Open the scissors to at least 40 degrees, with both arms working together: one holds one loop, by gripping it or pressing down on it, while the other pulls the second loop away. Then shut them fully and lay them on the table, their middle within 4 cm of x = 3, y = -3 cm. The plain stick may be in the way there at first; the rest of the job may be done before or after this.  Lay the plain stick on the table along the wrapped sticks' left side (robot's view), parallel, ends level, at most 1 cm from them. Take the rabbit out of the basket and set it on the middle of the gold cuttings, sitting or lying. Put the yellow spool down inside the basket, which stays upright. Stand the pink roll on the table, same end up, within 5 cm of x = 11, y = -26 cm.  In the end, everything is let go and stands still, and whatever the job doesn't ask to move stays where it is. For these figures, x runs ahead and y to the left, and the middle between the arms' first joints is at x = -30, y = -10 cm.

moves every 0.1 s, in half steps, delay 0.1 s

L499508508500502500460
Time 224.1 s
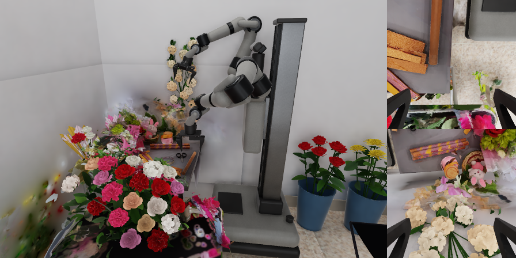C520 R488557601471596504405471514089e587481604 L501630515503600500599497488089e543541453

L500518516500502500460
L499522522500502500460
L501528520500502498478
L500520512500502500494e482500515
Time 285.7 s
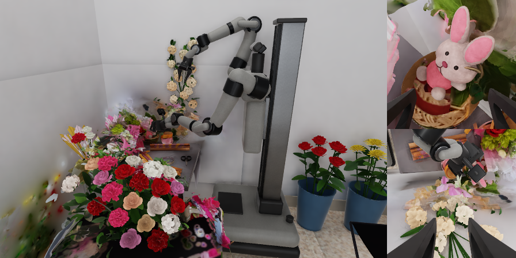C520 R488557601471596504405471514034e587481604 L443636614440548563578518560077e527598520

L494486517
L496486517
L494486515e504502516
L494484515e504502516
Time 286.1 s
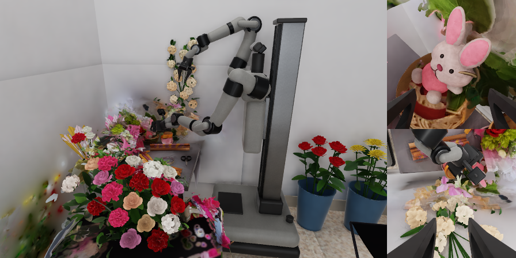C520 R488557601471596504405471514034e587481604 L442636616440548563578518560077e527598522

L496486517
L500492512
L499490506
L499488504
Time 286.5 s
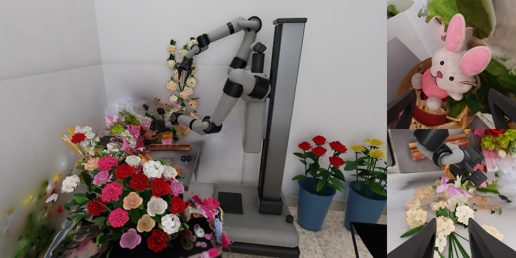C520 R488557601471596504405471514034e587481604 L442636617439548563578518560077e527598524

L499488504
L499488504
L499488504
L499492504
L498494502
L498496502
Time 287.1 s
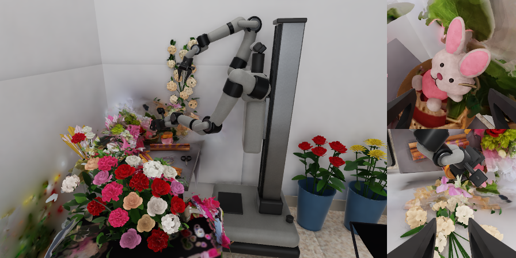C520 R488557601471596504405471514034e587481604 L442635618439547564578518560077e527598524

L498496502
hold
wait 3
L497504507
L492506511
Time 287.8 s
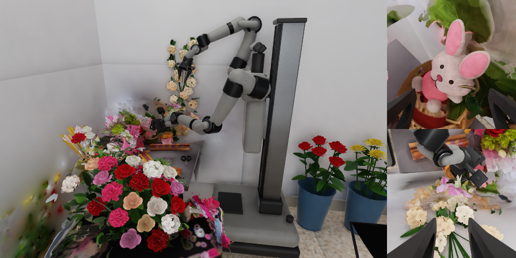C520 R488557601471596504405471514034e587481604 L441634618439547564578518560077e527598525

L492510513
L492504513
L493498509
L493500507
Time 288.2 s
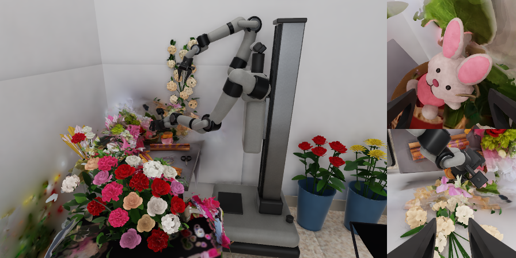C520 R488557601471596504405471514034e587481604 L440636621440547564578517560077e526596528

L491504505
L493506507
L493502509
L493500507
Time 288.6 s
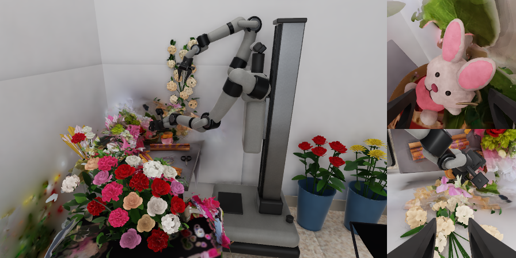C520 R488557601471596504405471514034e587481604 L439637622439547564578517561077e526595530

L493500507
L493504507
L497502505
L497500505
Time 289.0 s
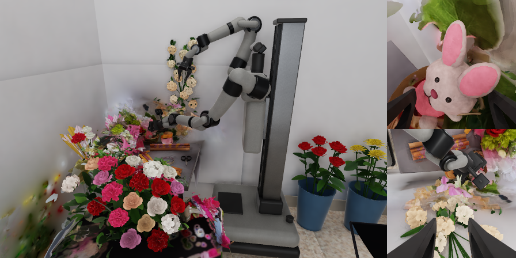C520 R488557601471596504405471514034e587481604 L438638623439547564578517561077e525593533

L495502505
L493504507
L493504507
L493502509
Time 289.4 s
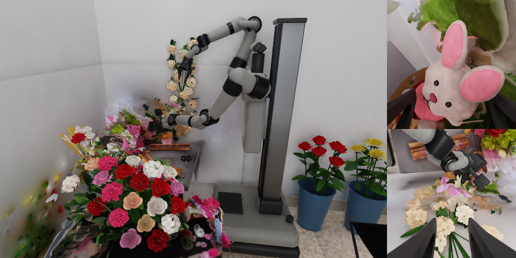C520 R488557601471596504405471514034e587481604 L437639624439547564578517561077e525591535

L495500509
L499498506498500500460
L498498502498500500460
L498498498498500500474
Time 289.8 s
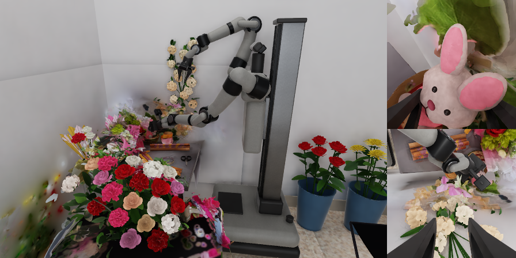C520 R488557601471596504405471514034e587481604 L436639626439547564578517561057e524588537

L499502496498500500486
L499502496498500500486
L500500498500500500486
hold
hold
